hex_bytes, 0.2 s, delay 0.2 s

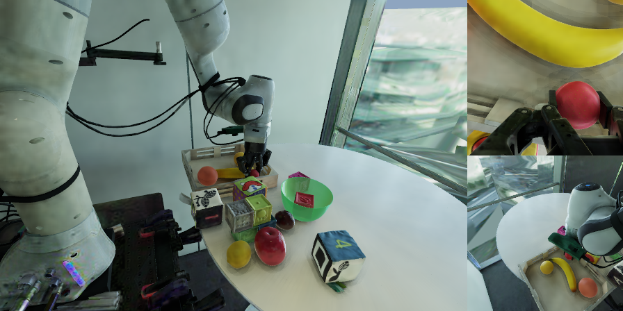R 85 457 697, -1 100 1, 82 0 57, 43. Camera 493, 2 47 88, 100 -4 0

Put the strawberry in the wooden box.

7FE8017FB800800800F72
